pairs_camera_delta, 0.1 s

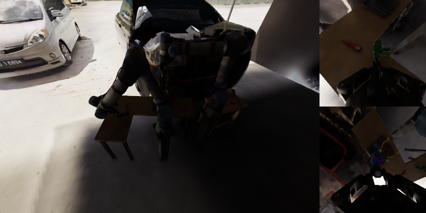R 32 -335 1111, -2 64 77, -60 60 -52, 33. L -381 80 1130, 41 41 81, 59 56 -58, 9. Camera 1448, 0 -70 -71

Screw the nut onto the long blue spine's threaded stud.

R: position x=+1 y=-1 z=+1 rotation rx=+0.5 ry=-19.0 rz=-23.1 grip=-33 | L: position x=+0 y=+0 z=+0 rotation rx=-0.1 ry=+0.0 rz=-0.1 grip=-9
